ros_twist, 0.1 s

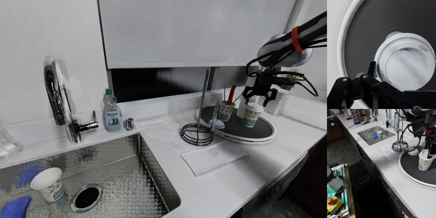R 646 -220 148, 1 -2 -100, 58 81 -1, 88. Camera 230 516 406, 84 -36 -42, -37 -93 5

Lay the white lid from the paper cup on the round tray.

twist: {linear: {x: 0.000, y: 0.000, z: 0.000}, angular: {x: 0.00, y: 0.00, z: 0.00}}
gripper: {position: 0.088}
